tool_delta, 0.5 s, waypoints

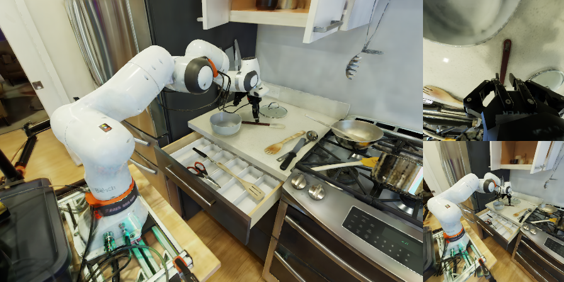R 245 585 1043, 21 98 4, 21 -9 97, 34. Camera 627, -2 58 82, 100 3 0

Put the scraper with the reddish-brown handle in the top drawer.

R499502528500499503501
